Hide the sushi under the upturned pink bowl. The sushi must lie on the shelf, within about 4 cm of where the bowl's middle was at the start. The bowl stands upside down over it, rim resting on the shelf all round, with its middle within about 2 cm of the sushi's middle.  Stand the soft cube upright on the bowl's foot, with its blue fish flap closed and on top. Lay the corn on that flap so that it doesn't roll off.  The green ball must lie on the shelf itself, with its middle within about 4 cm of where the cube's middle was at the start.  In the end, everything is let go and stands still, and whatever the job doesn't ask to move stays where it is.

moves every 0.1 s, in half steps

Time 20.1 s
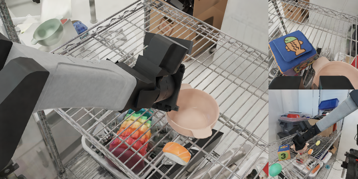C548 R520636367536565567591491459003

R513340515517502485497
R505318520519504483497
R501358514515504487497
R487354511512506491497
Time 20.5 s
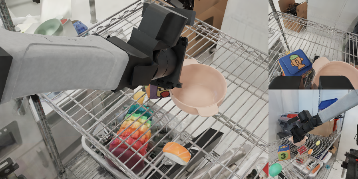C548 R521620370541559570590489457003

R460376510510508495497
R439386511508512498497
R438400509510510495497
R430438506506510500497
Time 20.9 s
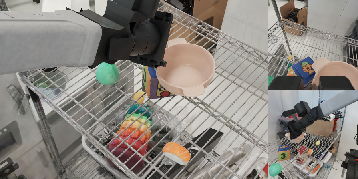C548 R512608375543556571588490455003

R430474500502512502497
R430496498502514504497
R448490497502512500497
R450482505506512498497
